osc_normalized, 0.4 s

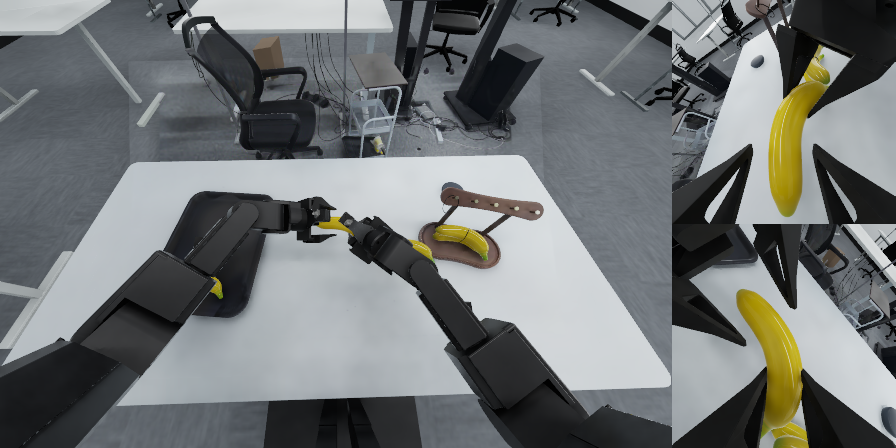R 495 -33 119, 68 36 -64, 69 -60 39, 33. L 518 32 126, 25 -80 -54, -91 0 -42, 67. Base. Camera 217 23 626, 51 0 -86, -1 -100 0

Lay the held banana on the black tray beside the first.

[0.000, 0.000, 0.000, 0.000, 0.000, 0.000, 1.00, 0.000, 0.000, 0.000, 0.000, 0.000, 0.000, -0.17, 0.000, 0.000, 0.000]
